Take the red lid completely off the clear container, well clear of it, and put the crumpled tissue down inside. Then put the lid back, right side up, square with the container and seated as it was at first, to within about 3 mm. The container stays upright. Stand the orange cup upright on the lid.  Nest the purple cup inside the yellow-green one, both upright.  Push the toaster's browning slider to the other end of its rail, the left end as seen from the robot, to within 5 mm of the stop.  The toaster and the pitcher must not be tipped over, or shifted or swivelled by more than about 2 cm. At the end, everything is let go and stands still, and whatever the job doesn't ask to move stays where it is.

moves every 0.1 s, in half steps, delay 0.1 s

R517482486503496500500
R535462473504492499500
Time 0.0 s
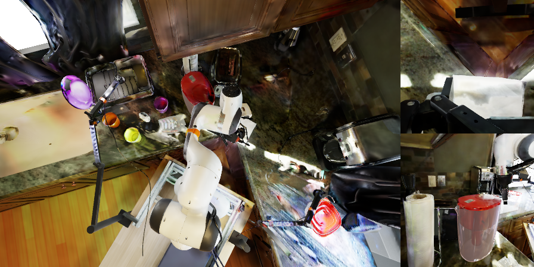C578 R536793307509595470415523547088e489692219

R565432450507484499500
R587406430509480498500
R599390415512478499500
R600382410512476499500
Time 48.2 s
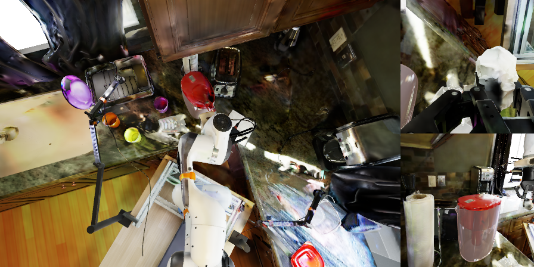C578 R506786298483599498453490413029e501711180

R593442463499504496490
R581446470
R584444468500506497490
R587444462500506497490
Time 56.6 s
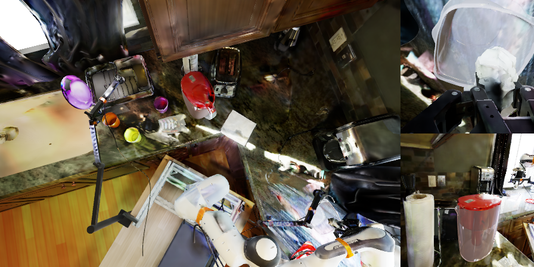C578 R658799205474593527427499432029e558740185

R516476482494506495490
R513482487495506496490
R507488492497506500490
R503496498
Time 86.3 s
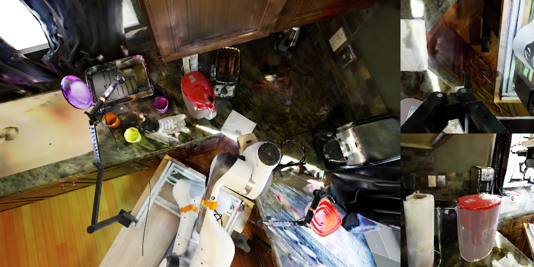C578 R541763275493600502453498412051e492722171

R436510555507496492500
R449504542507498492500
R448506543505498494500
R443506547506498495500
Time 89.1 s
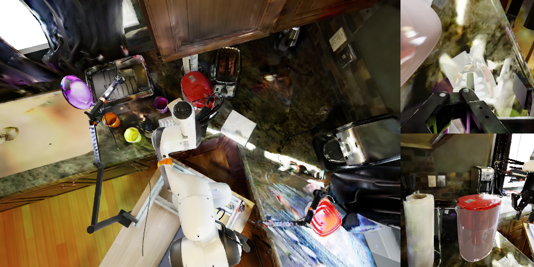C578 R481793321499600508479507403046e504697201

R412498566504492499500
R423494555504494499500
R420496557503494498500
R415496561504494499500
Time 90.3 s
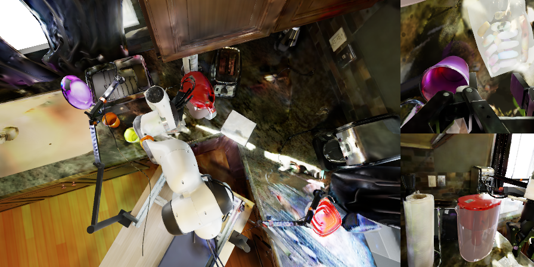C578 R454805340499600509488508401042e497689234

R444512551506496495500
R447508546506496495500
R455502543506498495500
R463496537508498497500
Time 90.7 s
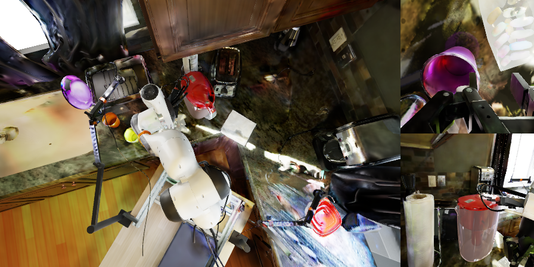C578 R449811344499600508490508401042e496690243

R472492532508498497500
R478490527509498495500
R481488525509500495500
R480488523509500495500
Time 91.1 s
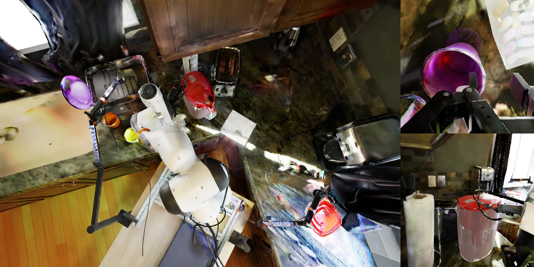C578 R447814345499600508491508401042e495690248

R482488522509500495500
R482486522508500497500
R483482521508500497500
R485476519508498497500
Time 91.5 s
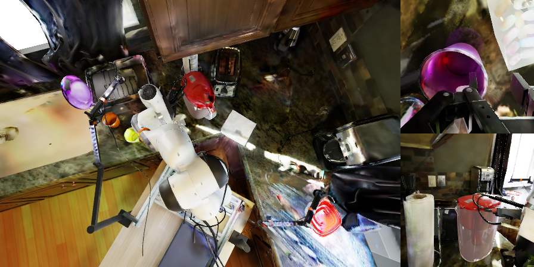C578 R447817346499600508490508401042e495691250

R485472519509498495500
R485470519509498495500
R485468519509498495500
R485468519509500495500
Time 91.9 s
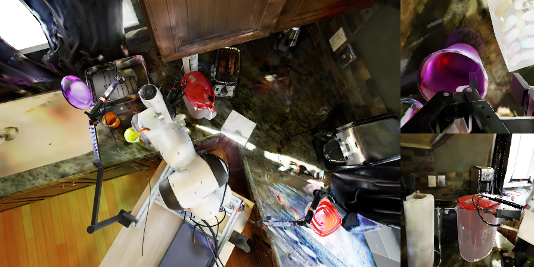C578 R446817346500600509491509401042e495691250

R487472515508500497500
R492480509
R500488503
R504492499
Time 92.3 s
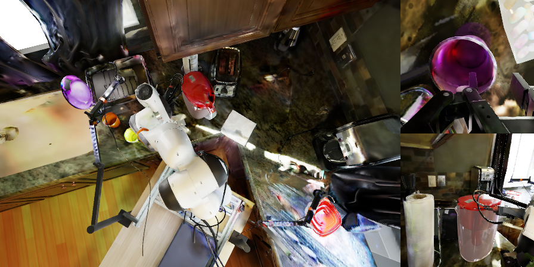C578 R444814349500599512491512401042e495691250

R506496495
R505498494
R504498495
R502500496
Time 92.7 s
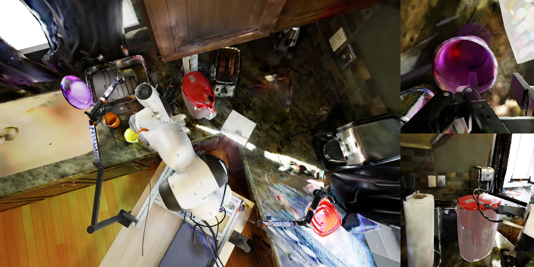C578 R444813348501599512491512401042e495691250

hold
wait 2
R503514498
R506524498
R509532498
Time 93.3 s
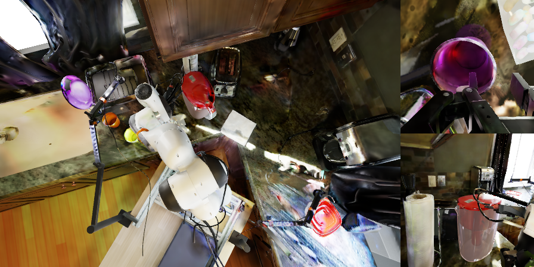C578 R445814348502599512491512401042e495691250

R507534499
R501534504
R498534507
R495532506
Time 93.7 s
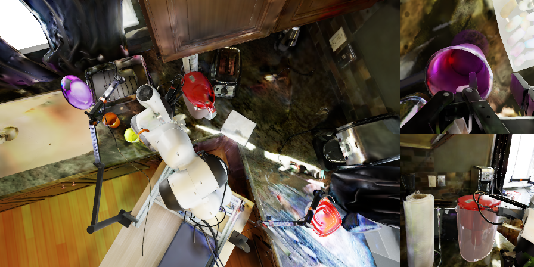C578 R446817347503599511491511401042e495691251

R495534506
R495534506
R495528506
R495522506501500504460
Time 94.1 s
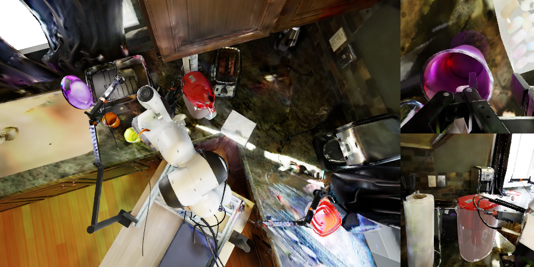C578 R446820347503599511491511401042e494691252

R493516508501500504460
R495514509504500505462
R493512508504500505472
R493512508502500503482
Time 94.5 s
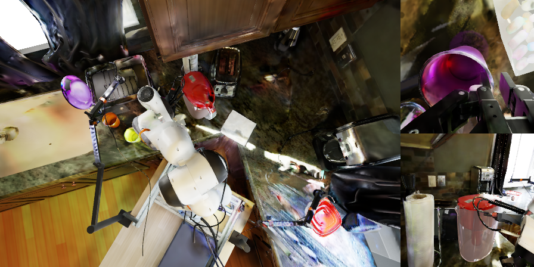C578 R446820347502599511491512401008e494691253

R496512505500500503492
R498512501500500503495
R498512501500500503495
R500510500498500501495
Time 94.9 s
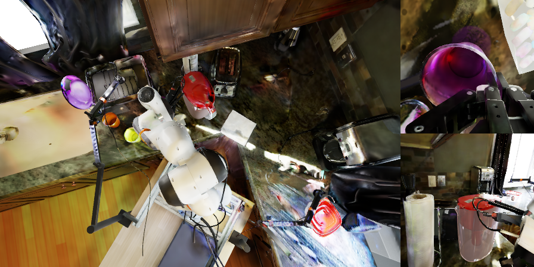C578 R446820348501599513491513401006e494691253

R500510497
R500510497
R502510496
R502510496
R502510496
R502510496
R502510496
R502510496
R502510496
R502510496
R502510496
R502510496
R502510496
R502510496
R502510496
R502510496
R502510496
R501484494
R498456491497498500495
R480426468497484500495
R463396443497472500495
R447392425500462500495
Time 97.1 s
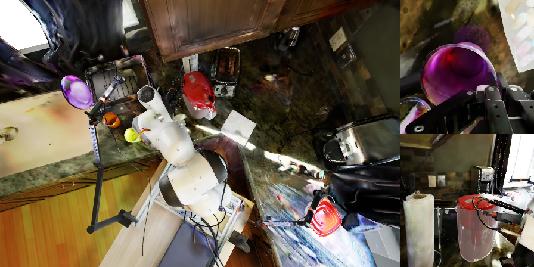C578 R444817347500599512495512401006e495691250

R442400413500458500495
R451420414500462500495
R457436412500462500495
R458442411500460500495
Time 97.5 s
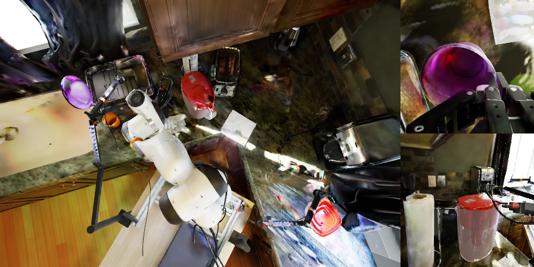C578 R435806337498599513513513402006e495690239

R463448420500462500495
R460446417498460501495
R458442414498458501495
R467446425498462501495
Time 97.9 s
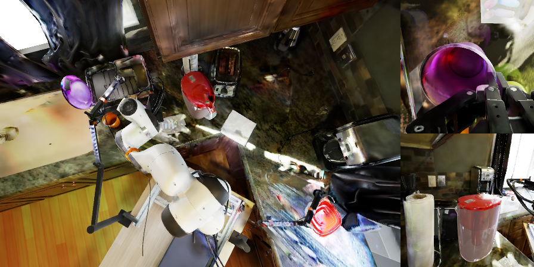C578 R428802327496599512531513406006e497689232

R463442423498458501495
R460440420498454501495
R471450434498464501495
R471448437498462501495
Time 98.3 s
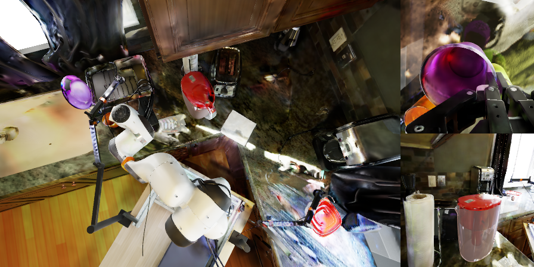C578 R422797319495599512548513413006e499690227

R471444437497456502495
R468450436497452502495
R469454441495454504495
R473458450495458504495
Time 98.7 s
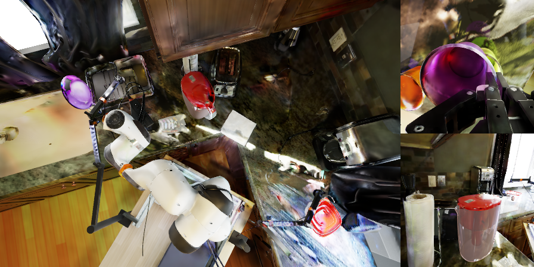C578 R418793312493599512564513425006e501690224

R482472461495470504495
R489482470495478504495
R493488475495484504495
R494494476495486504495
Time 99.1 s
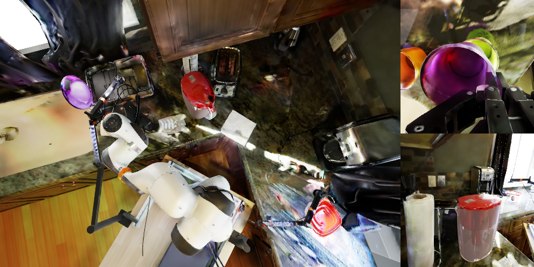C578 R416793310492599511572513432006e502690223

R493498478494488505495
R490502477494488505495
R488498481495490506495
R488492484496492505495
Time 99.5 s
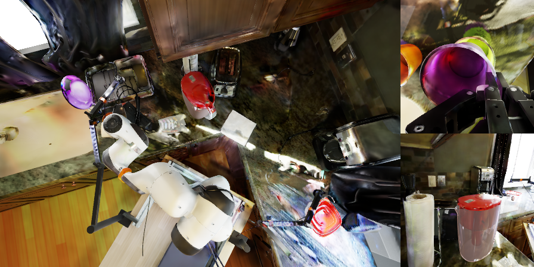C578 R416795308493599509574512434006e502690223

R489488486496494505495
R490484487498494507495
R489482489498494507495
R490482487498494507495
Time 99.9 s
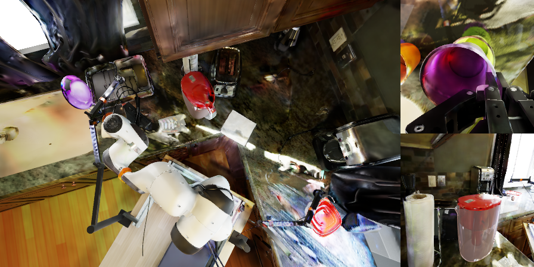C578 R416795308492599509575512435006e502690224

R491484489498494504495
R497484492
R499488496
R502492496
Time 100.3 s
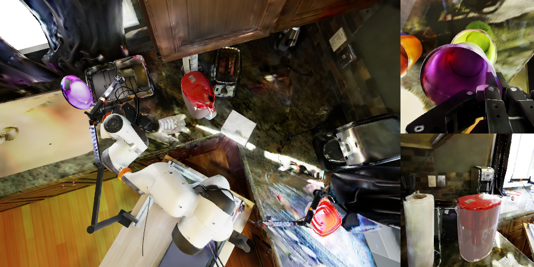C578 R414794307490599508576513436006e503690223

R503496498
R505500496
R503502498
hold
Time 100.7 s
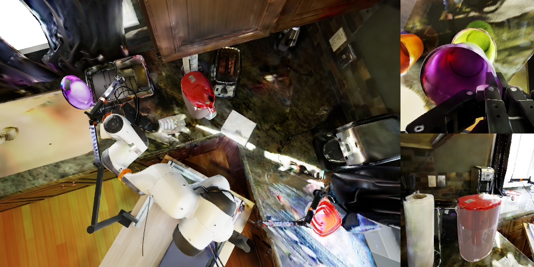C578 R415793307490599508576513437006e503690223

hold
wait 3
R502518503
R504536505500502500495
R504552505
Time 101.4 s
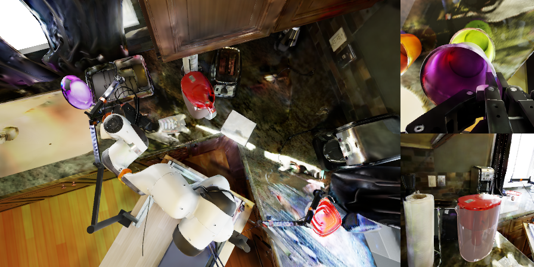C578 R415794306491599507576512436006e503690223

R502560506
R499556508
R498550507
R498542507
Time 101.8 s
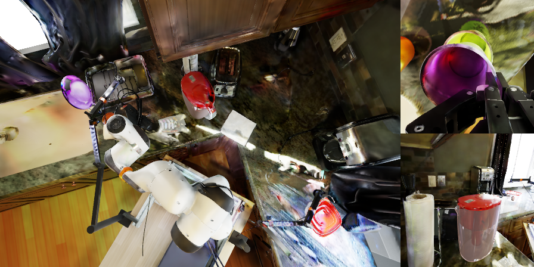C578 R416801306491599506576511436006e502690226

R496536505
R496532505
R496530505
R496530505
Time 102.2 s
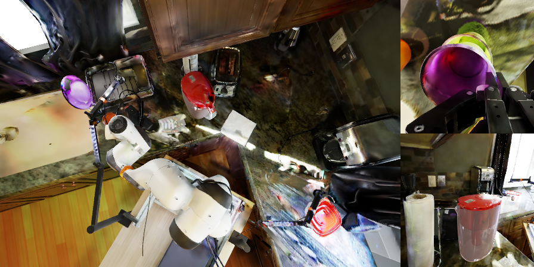C578 R416804306491599506576511436006e501690228

R496528505
R496524505
R496518505
R496514505
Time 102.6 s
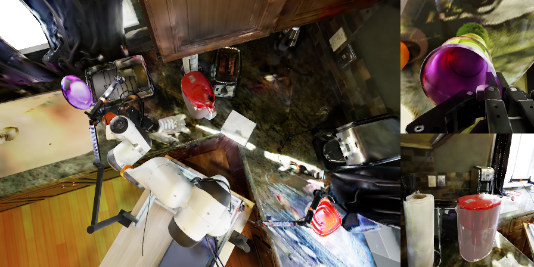C578 R416806307490599505576511436006e500690229

R496512505
R498512504
R498512504
R498510504
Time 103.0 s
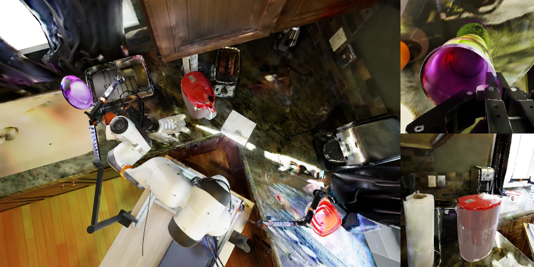C578 R415807307490599506576512436006e500690229

R501508504
R505508504
R505508504
R506508501
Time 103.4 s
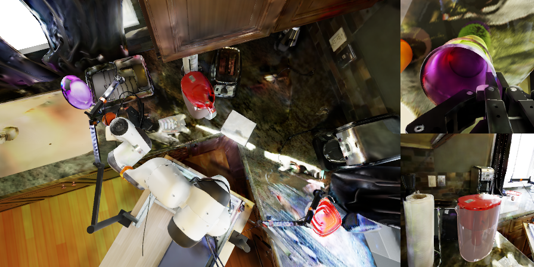C578 R415807307490599508576513436006e499690229

R504506499
R504506499
hold
hold
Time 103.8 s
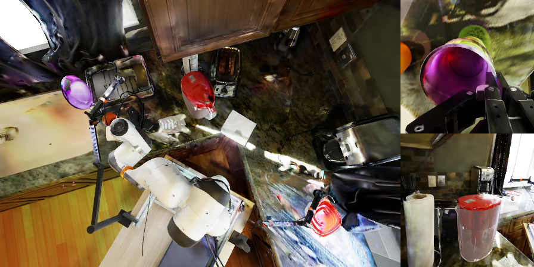C578 R415808307490599508576513436006e499690229

hold
R500502500498500501531
R500502500498500501531
R500500500498500501528
R496494501501500502518
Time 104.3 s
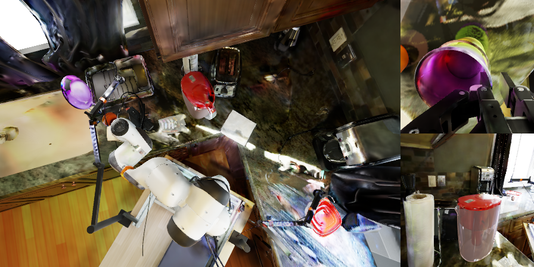C578 R416809307491599507576512436027e499689229

R494488502502500503509
R494486502
R496488501
R497488500
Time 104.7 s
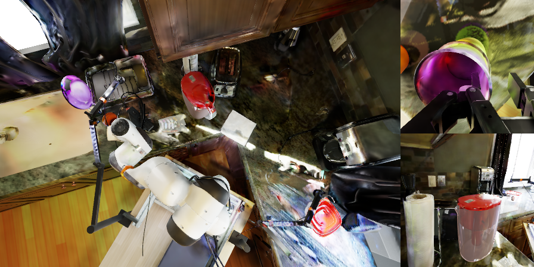C578 R416809307490599508575513436036e499689230

R499490498
R498492497
R499496496
R499498496
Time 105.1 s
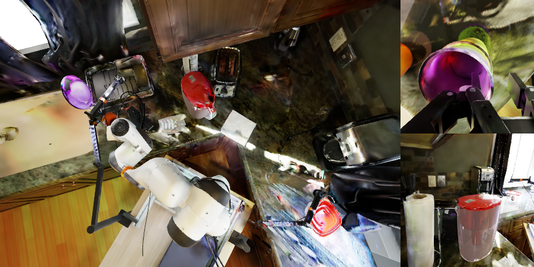C578 R415808308490599509575514436036e499690229

R499474496
R499446496
R488432504494514502500
R475428514489528506500
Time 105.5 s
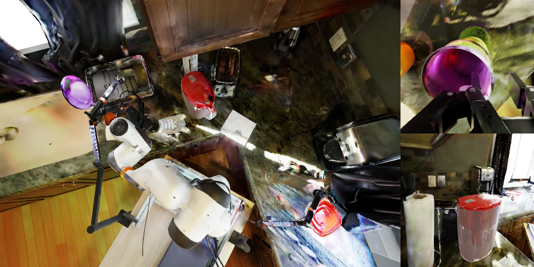C578 R415803308490599509575514435036e500690227

R465452520486540508500
R462478527483548508500
R459500532482550509500
R456514534480552510500
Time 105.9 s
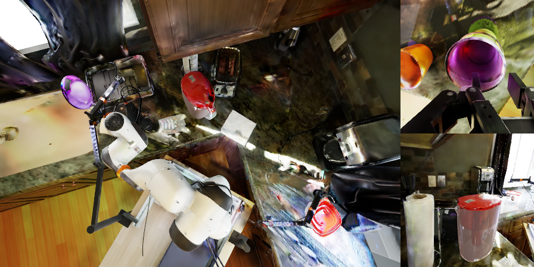C578 R411795310486599508558514420036e500690228

R450520537481552512500
R445520537484552512500
R442520540488550514500
R442518540489550516500
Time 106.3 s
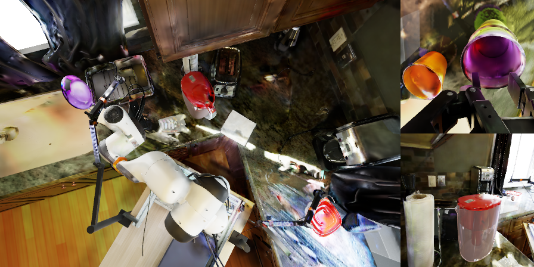C578 R405797315482598505535511407036e497689233

R445518537489552516500
R448516538489552516500
R451516538491552515500
R453516537491552515500
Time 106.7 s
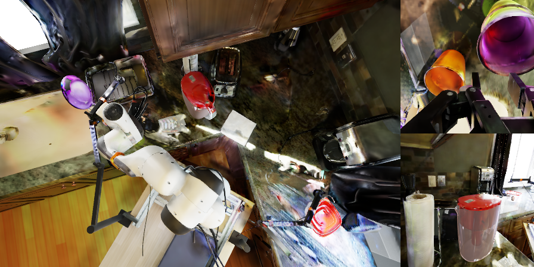C578 R399798319476597507509509401036e494690238

R457518536492552516500
R460518534492552516500
R465518533493554513500
R466518531493554513500
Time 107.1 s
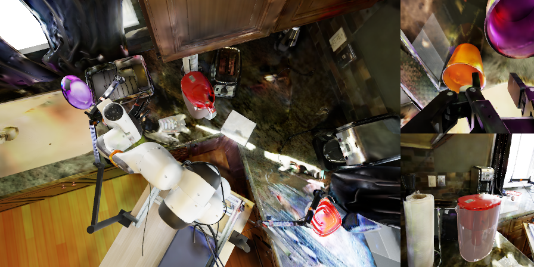C578 R394799323471595511482506402036e492690242

R471518531494552512500
R475518532496552511500
R481518530495552509505
R485518529495552509505
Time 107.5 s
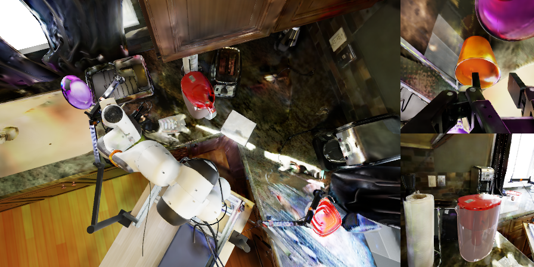C578 R391800326469594517456501410038e491690244

R488518527495552509500
R490520526495552509500
R492522522495550509500
R493522521496550511500
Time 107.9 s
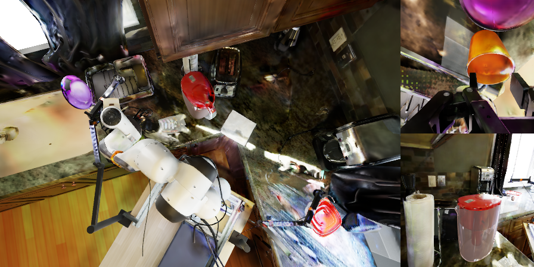C578 R390801329470593522434497425041e490691246

R494526522496552511500
R496528521496552511500
R494538522499550511500
R490544523499546511500
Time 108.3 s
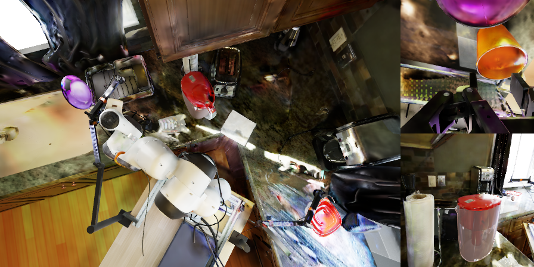C578 R390803332473592529417492445041e489691249

R489544519497536510500
R487542515496522508500
R485536517496512505500
R485530517498508504500
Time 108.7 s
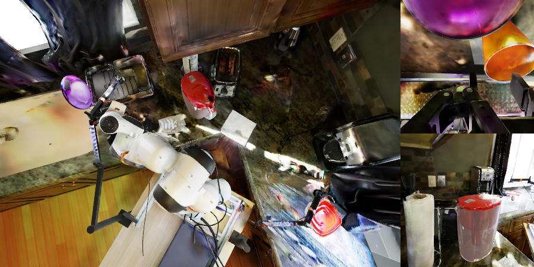C578 R390808333474591533410489459041e488692253

R485528519498504504500
R484528518500504503500
R484528518
R484528515
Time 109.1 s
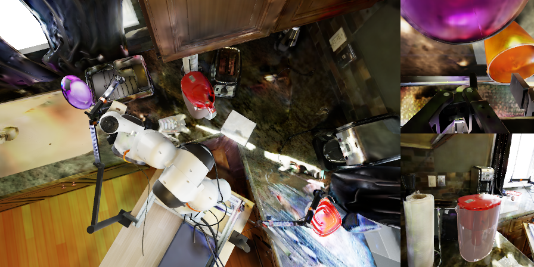C578 R389810335475591534408489461041e487693256

R483522511
R485518507
R485516504
R487514503
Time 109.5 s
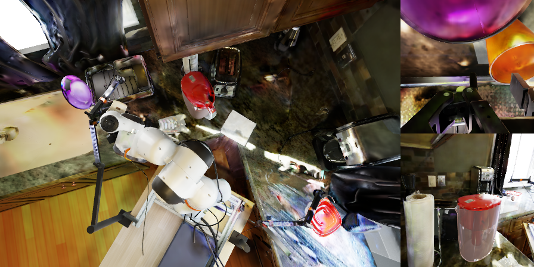C578 R389811336475591534408489462041e486694259

R487514503
R490512503
R491510502
R496506501
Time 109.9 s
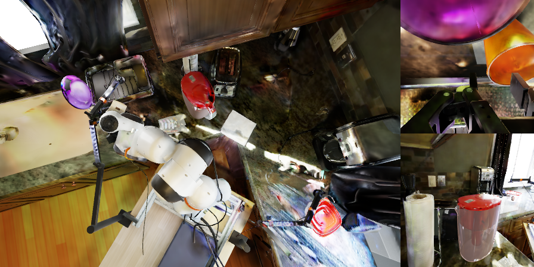C578 R387813336474591533409488461041e486695260

hold
hold
hold
hold
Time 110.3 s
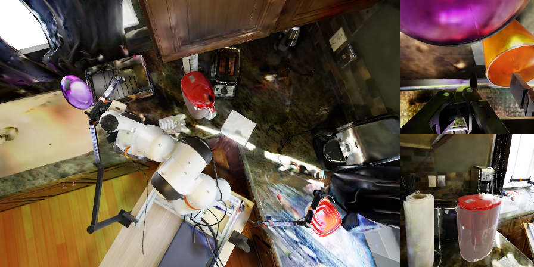C578 R387813336474591533409488461041e485695261

hold
R503498500
R503498500
R503498500
R503498500
hold
R504510499
R506522501501502502500
R506530501
R505532496
R500534497
